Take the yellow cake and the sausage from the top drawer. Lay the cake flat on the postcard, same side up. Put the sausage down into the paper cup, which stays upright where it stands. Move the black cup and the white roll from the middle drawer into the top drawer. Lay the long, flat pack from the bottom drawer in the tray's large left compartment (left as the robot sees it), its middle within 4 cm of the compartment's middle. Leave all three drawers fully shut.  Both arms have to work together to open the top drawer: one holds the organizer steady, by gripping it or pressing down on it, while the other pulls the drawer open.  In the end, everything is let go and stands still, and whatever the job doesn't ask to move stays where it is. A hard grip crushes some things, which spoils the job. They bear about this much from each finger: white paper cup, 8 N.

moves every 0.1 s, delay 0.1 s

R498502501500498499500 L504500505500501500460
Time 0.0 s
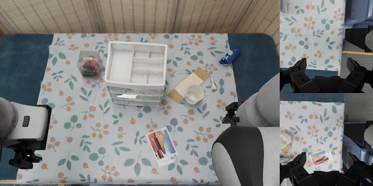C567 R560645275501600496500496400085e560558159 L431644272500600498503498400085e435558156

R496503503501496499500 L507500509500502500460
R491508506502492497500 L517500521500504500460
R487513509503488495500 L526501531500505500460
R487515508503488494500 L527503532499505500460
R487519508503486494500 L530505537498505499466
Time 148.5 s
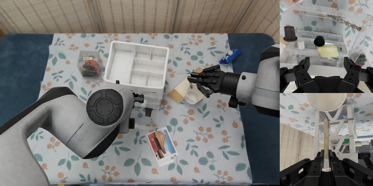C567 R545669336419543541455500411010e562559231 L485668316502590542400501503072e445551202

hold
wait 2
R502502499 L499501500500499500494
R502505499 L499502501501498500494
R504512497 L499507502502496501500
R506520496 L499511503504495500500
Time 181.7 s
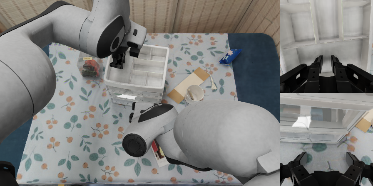C567 R509711313517584552598488487083e544565240 L481667348498600501474500403020e440567242

L501526494
L501526494
L501526494
R500502503 L501526494
R501503506 L501526494
R501505510 L501526494
R501506513 L501526494
R500507516 L501526494
R498508516 L501526494
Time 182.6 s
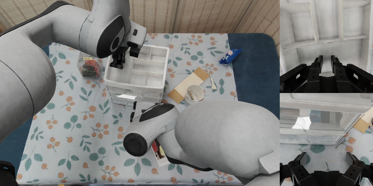C567 R510711314517584552598488486083e544565239 L481667348498600501474500403020e440567242

R498510516 L501526494
R497512516 L501526494
R498512516498499501500 L501526494
R497512515 L501526494
R497511513 L501526494
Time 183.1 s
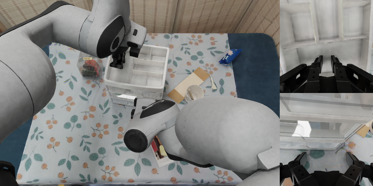C567 R511711317518583552598488486083e544566241 L481667348498600501474500403020e440567242

R496511511 L501526494
R496510508 L501526494
R496510507 L501526494
R496510507 L501526494
R496509507 L501526494
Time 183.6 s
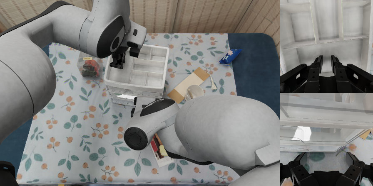C567 R511711319518583552598487486083e544567242 L481667348498600501474500403020e440567242

R497509506 L501526494
R497507504 L501526494
R498504502 L501526494
R498502501 L501526494
R498500500 L501526494
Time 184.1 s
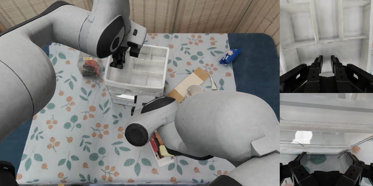C567 R511714320517584551598488487083e544569244 L481667348498600501474500403020e440567242

R498499499 L501526494
R499499499 L501526494
L501526494
L501526494
L501526494
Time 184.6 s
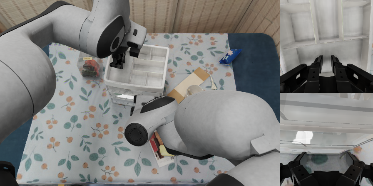C567 R510714321516584551599489487083e545569244 L481667348498600501474500403020e440567242

L501526494
L501526494
L501526494
L501526494
L501526494
L501526494
L501526494
L501526494
L501526494
L501526494
R500499499500501500470 L501526494
R500499499500501500470 L501526494
R500499499500500500473 L501526494
R504499499501500499482 L502527494
R503500500501500499487 L502527493
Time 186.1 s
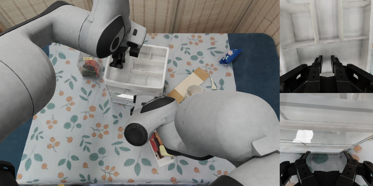C567 R509713320516585551599489487066e545568244 L481667349498600501474501403020e440567242

R503500500501500499487 L502527493
R503499500501500499487 L502526493
R503500500 L502527493
R503500500 L502527493
R503500500 L502526493
R503499500 L502526493
R503500500 L502527493
R503500500 L502526493
R503500500 L502526493
R503499500 L502527493
R503499500 L502527493
R503499500 L502527493
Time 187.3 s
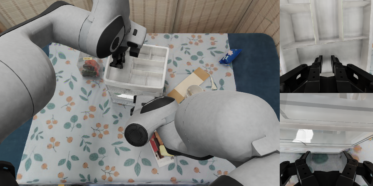C567 R509713320516584551599489487066e545568244 L481667349498600501474501403020e440567242

R503499499 L502527493
R503499499 L502527493
R502499498 L502527493
R502498497 L502526493
R501497494 L502526493
R500496491 L502526493
R498496485 L502527493
R497495480 L502526493
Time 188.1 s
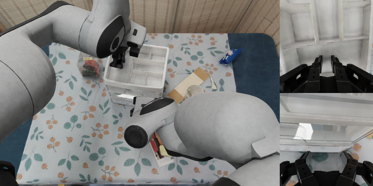C567 R509713318516584551599489487066e544568243 L481667349498600501474501403020e440567242

R496496471 L502526493
R494496465 L502527493
R493496458 L502527493
R492496454 L502526493
R492496453 L502526493
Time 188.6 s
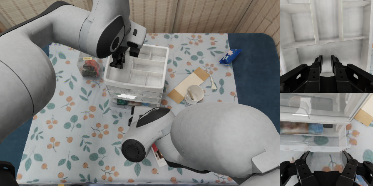C567 R507713308516584551599489487066e543565239 L481667349498600501474501403020e440567242

R493496456 L502526493
R494496464 L502526493
R496496470 L502526493
R497496476 L502526493
R498496481 L502526493
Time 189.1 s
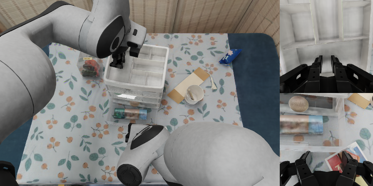C567 R505713294516584551599489487066e542562233 L481667349499600501474501403020e440567242

R498496484 L502527493
R498496488 L501527493
R498496489 L501527493
R498496490 L501527493
R498496490 L501527493
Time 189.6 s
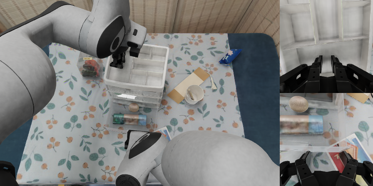C567 R505713288516584551599489487066e541561231 L481667349499600501474501403020e440567242

R497496488 L501527493
R497496487 L502527493
R497496487 L502527493
R497497487 L502527493
R497497487 L502527493
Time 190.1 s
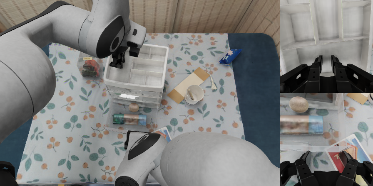C567 R505713288517584552599488487066e541561231 L481666349498600501474501403020e440567242

R497497487 L502527493
R497497487 L502527493
R497497487 L502527493
R497497487 L502527493
R497497487 L502527493
R497497487 L502527493
R497497487498501501514 L502527493
R497497487498501501514 L502527493
R497497487498501501514 L502527493
R495496489499501501507 L501527493
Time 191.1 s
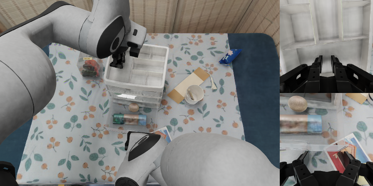C567 R506713287517584552598488487076e541560230 L481667349498600501474501403020e440567242

R491496495 L501527493
R491497500 L501527493
R493499502 L501527493
R496501503 L501527493
R498503503 L501527493
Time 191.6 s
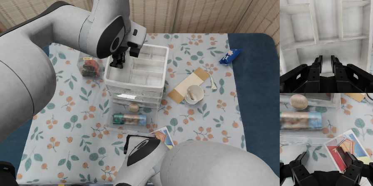C567 R505711284517584552598488486080e541559227 L481667349498600501474501403020e440567242

R498503503 L501527493
R498503503 L501527493
R497501501 L501527493
R497500499 L501527493
R494494495 L501522493
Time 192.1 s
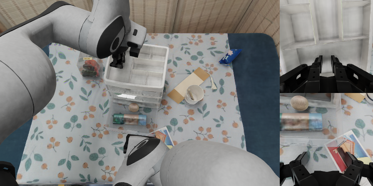C567 R504711285517583552598489486080e541559227 L481667349498600501474501403020e440567242

R491488491 L501518493
R484485490501499500500 L501504493
R480484490504498499500 L501491493
R476487490508498497500 L501476489
R474492492512498495500 L501462485
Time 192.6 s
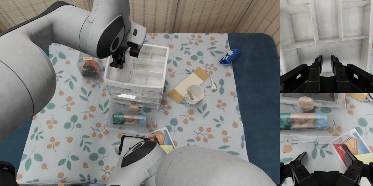C567 R499708283517583553598489486080e540558225 L481666348498600501474501403020e440566241

R481495494510499496500 L501463486
R485499496508500498500 L502464475
R489502499506501499500 L501469463499501497500
R495503502504502499500 L501480465499501497500
R496504502 L498486456499501497500
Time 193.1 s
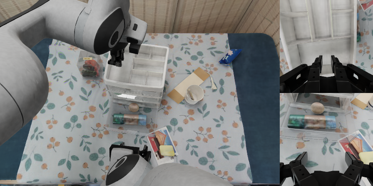C567 R493706280518577561598487487080e537558222 L481657344497600501475500403020e440562236

R498504502 L496491449499501497500
R498504501 L494494448499501497500
R499504500 L493496444500501496534
R499504500 L493497443501501496534
R499504500 L493498448502501496531
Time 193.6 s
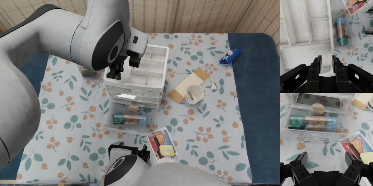C567 R492706281519576562598487486080e536558223 L481655330497600498476498403027e441557224

R498503500 L492503448502499494522
L492509447502497492514
L492510455502497493505
L491517456502495492500
L491521457502493491500
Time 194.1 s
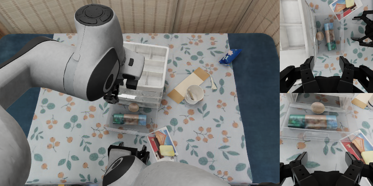C567 R492707280520576562598487485080e535559224 L480658312503600497480498402054e441552210

L492519464502494491500
L492526469502494492500
L493532474502494492500
L496539483502496494500
L498545491502498495500
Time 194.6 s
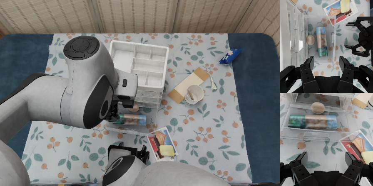C567 R492707280520576562598487485080e535559224 L480667303510599497488498401054e442551204

L501537497502499496500
L505540502502500496500
L508542506502501497500
L507534505502501497500
L505535506
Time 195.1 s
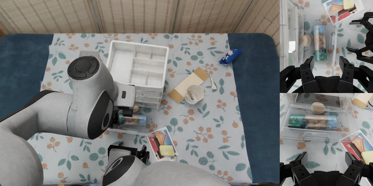C567 R492707280520576562598487485080e535559224 L480681302512599498490499400054e442552211

L503532507
L502528507
L502525508
L502522508
L501518509
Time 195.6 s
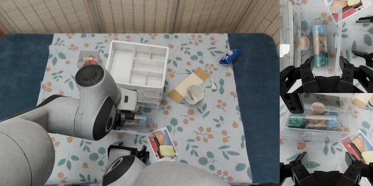C567 R492707280520576562598487485080e535559224 L481692303513599498489499401054e441555221

L501515509
L501512509
L501510509
L501510509
L501510509
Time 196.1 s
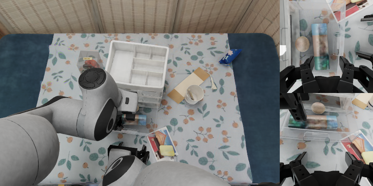C567 R492707281519576562598487485080e535559224 L481696304513599497489499401054e441557225

L501509509
L501507508
L501505507
L501503507
L501501507
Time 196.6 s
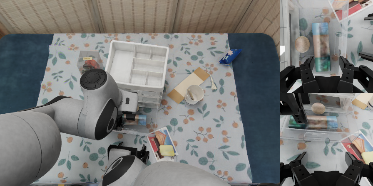C567 R492707281519576562598487485080e535559224 L481699304513599497489499401054e440558228

L500501506
L500501506
L500501505
L500501503
hold
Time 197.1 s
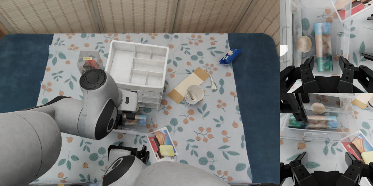C567 R492707281519576562598487485080e535559224 L481699306514599499489500401054e440558228

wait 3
L499500500
L498501500
L496502502499500501500
L495503502
L493505504499500503500
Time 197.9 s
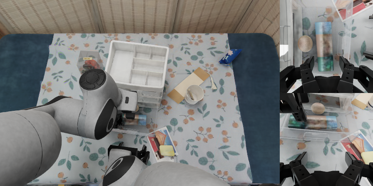C567 R492707281519576562598487485080e536559224 L481699306513599499489501401054e440559229

L492506504498500503500
L492506504498500503500
L492506503497500503500
L493505502497500503500
L494504501497500503500
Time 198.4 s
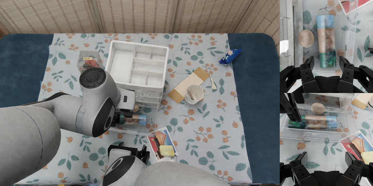C567 R492707281519576562598487485080e536559224 L478701308510599499489500401054e440560231

L497502500498500502500
L498500499
L499500498
L499500498
L499502498
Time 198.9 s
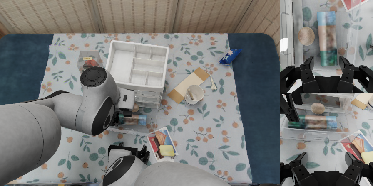C567 R492707281519576562598487485080e536559224 L477702309509600499489500401054e440560232

L500503498
L500506498
L501508498
L501510499
L501511500
L501511501
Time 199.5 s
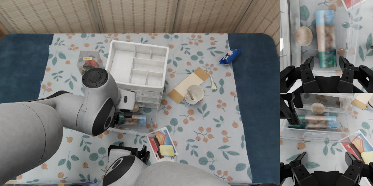C567 R492707281519576562598487485080e536559224 L477705308508600497489498401054e440561234

L501511501
L501508501
L502508501
L502508501
L502506501
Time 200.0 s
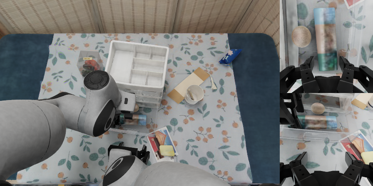C567 R492707281519576562598487485080e536559224 L477709308508600497489498401054e440563237

L501506501
L501506501
L501505501
L501505500
L500504499
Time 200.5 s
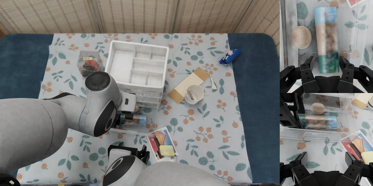C567 R492707280519576562598487485080e536559224 L477710308508600497489498401054e440564238

L500503499
L500502499
L500502499
L500501498
L500501498
L500501498
L500501498
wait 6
L500500499500500500460
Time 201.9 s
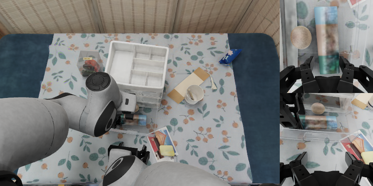C567 R492707281519576562598487485080e536559224 L477711308508600497489498401054e440565239

L500500499500500500460
L500500499500500500460
L499499500500500500460
L499499500500500500460
L499499500500500500460
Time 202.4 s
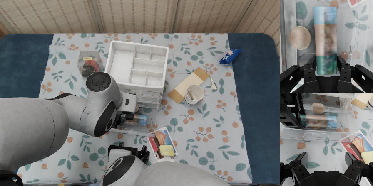C567 R492707281519576562598487485080e536559224 L478711308508600497489498401042e440565239

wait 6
L499497500
L499495500
L499489500
L499484499
L499476498
L498469497
L498458494
L497450491
L495451490
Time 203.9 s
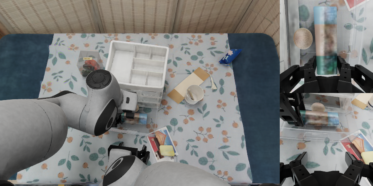C567 R492707281519576562598487485080e536559224 L478707309508600497489498401042e441563236

L494456488
L493468489
L494479490
L495487492
L496490493
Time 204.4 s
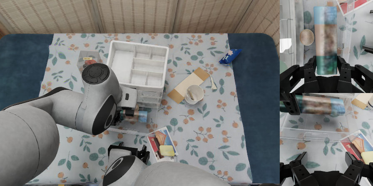C567 R492707281519576562598487485080e536559224 L478696307507600498490499401042e441558227

L496492495
L497493497
L499495499
L501497499
hold
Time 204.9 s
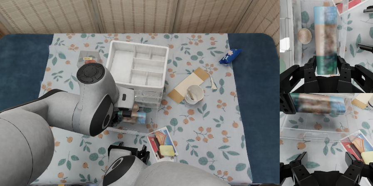C567 R492707281519576562598487485080e536559224 L477694306508600497489498401042e440556224

hold
L500502501
L500502501
L500502502
L500502502
L500501502
L500502502
L500501502
L500501502
L500501502
L500501502
L501501501
L501501501
L501501501
L501501501
L501501502
L501500502
L501500502
L501500502
hold
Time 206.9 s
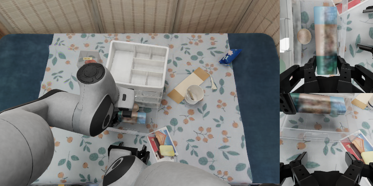C567 R492707281519576562598487485080e536559224 L477694305508600497489498401042e440556224

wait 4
L500494499500498500490
L500489499500496500490
L499474497500491500490
L498460494500486501490
L496459492500487501490
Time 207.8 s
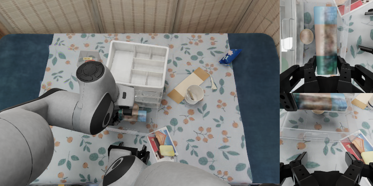C567 R492707281519576562598487485080e536559224 L477692307509600497493498400042e440556223

L495451490500485501490
L495448487500484501490
L495446486500482501490
L495443486500481501490
L495443486500479501490
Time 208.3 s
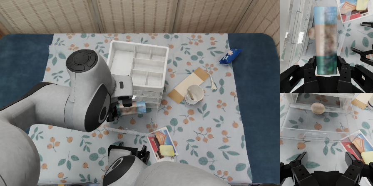C567 R492707281519576562598487485080e536559224 L477677306509600499511498401042e441552211

L495447487500480501490
L495450492500478501490
L495453497499475501490
R501500500 L497460504499473501490
R501500501 L498467510499472500490
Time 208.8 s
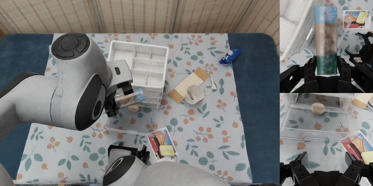C567 R492707281519576562598487485080e536559224 L476659306509600503537499407042e442550199

R505501504500499501500 L499473515499471501490
R509502508 L499477517498471501490
R514503513500500503500 L500480519498471502490
R519504516500500503500 L501482522498472502490
R518504520 L502488526498472502490
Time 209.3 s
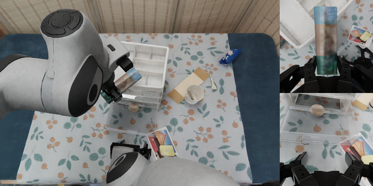C567 R494707284517576563598488487080e537559225 L477649313509599506567498426042e442550199

R516503522 L503492529498472502490
R511503526 L503497532498472502490
R506502532 L504500535498472502490
R504503538 L505501536498472502490
R504504544 L506501537498472502490
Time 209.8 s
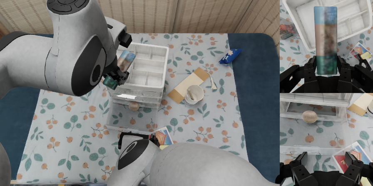C567 R500707292517576563599490486080e539560228 L478646324507599509588498453042e441552207

R504505547 L506501535498474502490
R504505548 L506500532498476502490
R504505546 L504500525498482502490
R503505542 L503499517498487502490
R501505532 L502498510499492502490
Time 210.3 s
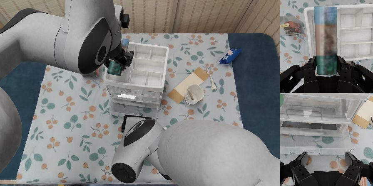C567 R502707307517576563598491485080e541562234 L479647335505599509598497480042e440554219

R500505527 L502497504499496502490
R499505522 L501496500499498503490
R499505520 L501496498499499503490
R499505519 L501496498499499503490
R499504517 L501497498
